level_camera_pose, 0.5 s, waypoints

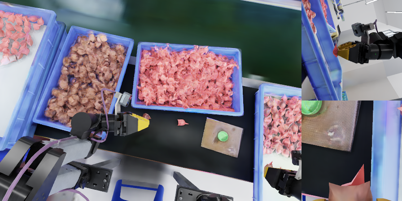R 387 632 -69, -24 88 42, 94 31 -12, 25. L -18 590 78, 100 -5 -1, -5 -97 -23, 49. Camera 772, 0 97 25, 100 0 0
R597658233476588542594531488025 L496648269600495499495403477049

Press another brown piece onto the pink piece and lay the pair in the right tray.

R618671210495600505600505504021 L496648269600495499495403477050
